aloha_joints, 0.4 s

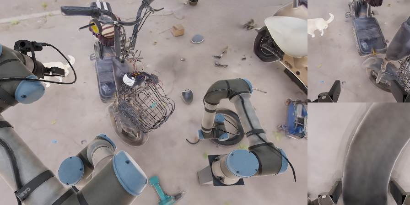R joints -87 -181 -112 21 90 -18, 375 -496 8, 0 0 -100, 35 -94 0, 86. L joints -45 -54 -111 -85 72 40, 374 444 894, 48 0 -88, 1 -100 0, 88. Camera -113 4 1463, 50 0 -87, -4 -100 -2
[-0.788, -0.938, -1.932, -1.479, 1.256, 0.703, 1.00, -1.524, -3.153, -1.947, 0.363, 1.574, -0.317, 0.98]

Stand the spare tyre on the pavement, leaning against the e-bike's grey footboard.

[-0.788, -0.938, -1.932, -1.479, 1.256, 0.703, 1.00, -1.528, -3.150, -1.948, 0.362, 1.578, -0.321, 0.40]
